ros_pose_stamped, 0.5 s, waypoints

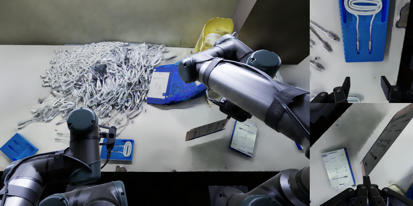R 345 -306 141, -7 -10 -99, 61 78 -13, 1. L 234 276 60, -3 21 -98, -100 2 4, 64. Camera 87 13 757, 46 0 -89, 1 -100 0
right_pose: {position: {x: 0.3452, y: -0.3064, z: 0.1411}, orientation: {x: -0.327, y: -0.943, z: 0.061, w: 0.018}}
right_gripper: {position: 0.0007}
left_pose: {position: {x: 0.2337, y: 0.2764, z: 0.0603}, orientation: {x: -0.695, y: 0.711, z: 0.086, w: 0.062}}
left_gripper: {position: 0.0639}

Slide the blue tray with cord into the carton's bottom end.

right_pose: {position: {x: 0.4171, y: -0.2147, z: 0.0749}, orientation: {x: -0.329, y: -0.944, z: 0.003, w: 0.001}}
right_gripper: {position: 0.0000}
left_pose: {position: {x: 0.2336, y: 0.2763, z: 0.0603}, orientation: {x: -0.695, y: 0.711, z: 0.087, w: 0.062}}
left_gripper: {position: 0.0636}
